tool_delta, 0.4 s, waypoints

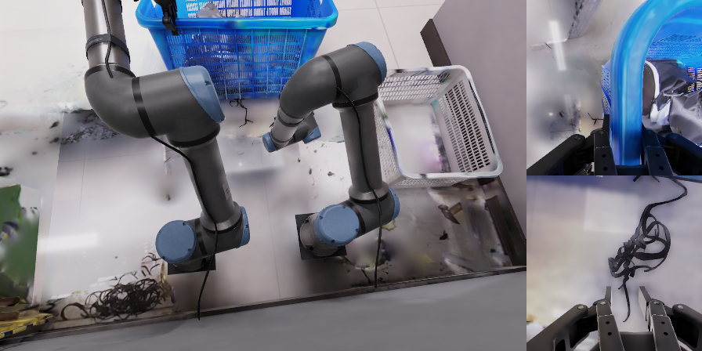R 154 1181 688, -5 97 25, 98 0 21, 35. L -275 751 799, 1 100 0, -3 0 100, 29. Camera 1204, 3 94 33, 100 -4 0

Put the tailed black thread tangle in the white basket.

R497500512500500500499 L500500500500500500471
